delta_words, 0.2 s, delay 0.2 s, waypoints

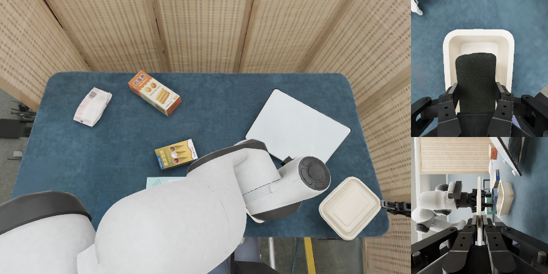R 565 699 54, -98 0 21, 0 100 0, 6. L 213 747 93, -1 100 0, 68 1 -73, 49. Camera 839, 1 93 37, 100 -1 0

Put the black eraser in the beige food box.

R left 1 tipaway 0 close 6 L right 2 down 19 cw 1 close 10
